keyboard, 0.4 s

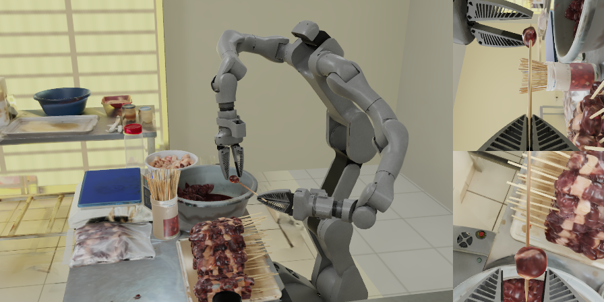R 24 670 1582, 9 98 -16, -88 0 -48, 44. L 116 680 1410, -94 1 35, 1 100 0, 2. Camera 905, 0 34 94, 100 0 0

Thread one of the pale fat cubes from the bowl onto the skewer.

R> a22 w41 e1 L> x2
